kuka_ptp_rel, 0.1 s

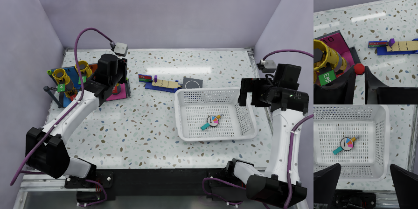R joints -17 63 77 -65 -10 -13, 248 -351 266, 64 1 -77, 1 -100 -1, 84. L joints -23 81 66 -11 -9 -5, 410 157 235, 87 -20 -45, -23 -97 0, 16. Camera -165 19 967, 49 -1 -87, -1 -100 0

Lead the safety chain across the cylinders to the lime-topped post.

R: GRIP(85.6)
L: PTP_REL {A1 0.06, A2 0.54, A3 0.45, A4 -0.02, A5 -0.36, A6 -0.19}
L: GRIP(0.0)
